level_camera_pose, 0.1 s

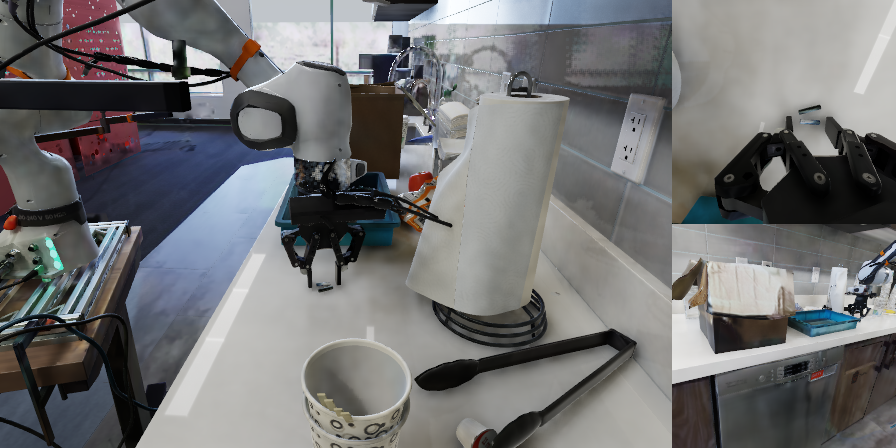R -21 368 622, 1 100 0, -99 1 -17, 45. Camera 380, 0 39 92, 100 0 0
R495592405501600500401501483045

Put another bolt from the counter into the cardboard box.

R494592406500600500401500483044
